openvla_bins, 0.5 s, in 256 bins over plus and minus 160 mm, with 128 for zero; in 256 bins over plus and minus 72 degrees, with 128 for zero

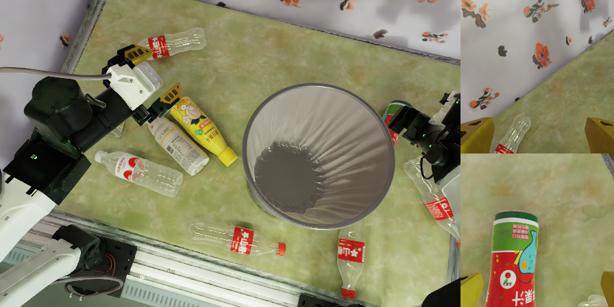R 453 -62 704, 31 -33 89, 85 51 -11, 88. L -123 -146 527, 65 -65 39, 64 75 20, 66. Camera 773, 1 -25 -97

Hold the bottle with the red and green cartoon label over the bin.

127 113 132 116 122 131 240 157 136 83 136 128 150 179
